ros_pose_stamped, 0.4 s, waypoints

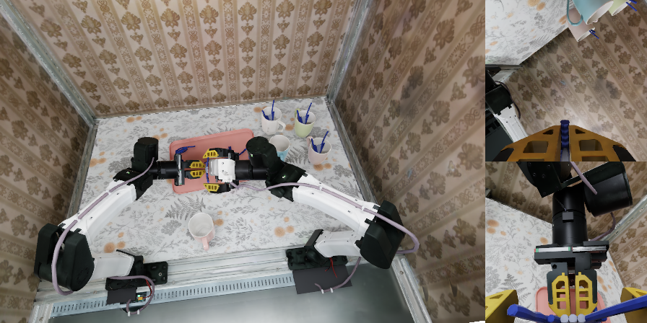R 208 27 299, 23 94 -24, 85 -7 52, 70. L 263 49 223, 14 -93 -33, 83 -7 56, 3. Camera -192 -49 961, 54 -4 -84, -10 -100 -2
right_pose: {position: {x: 0.2081, y: 0.0266, z: 0.2995}, orientation: {x: -0.459, y: -0.641, z: -0.570, w: 0.230}}
right_gripper: {position: 0.0702}
left_pose: {position: {x: 0.2626, y: 0.0491, z: 0.2232}, orientation: {x: 0.699, y: 0.421, z: -0.222, w: 0.534}}
left_gripper: {position: 0.0031}

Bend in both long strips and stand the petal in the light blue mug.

right_gripper: {position: 0.0589}
left_pose: {position: {x: 0.2625, y: 0.0492, z: 0.2228}, orientation: {x: 0.698, y: 0.421, z: -0.223, w: 0.534}}
left_gripper: {position: 0.0000}
